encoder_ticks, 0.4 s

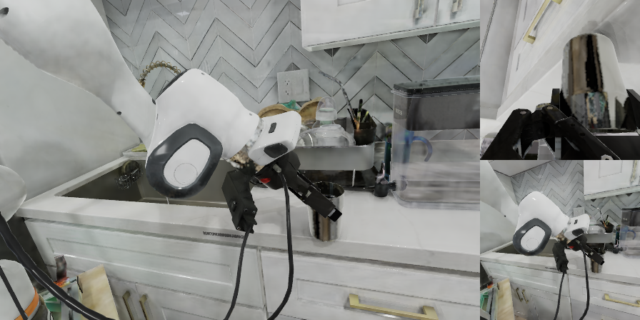R joints -25 -3 -2 -152 -8 193 6, 527 -239 68, 62 -28 -74, 41 91 0, 68. Camera 181 -490 323, 52 78 -33, 80 -59 -12
1767,2019,2027,314,1952,4249,2122,68

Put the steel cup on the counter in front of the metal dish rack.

1847,1941,1950,323,1949,4157,2119,28
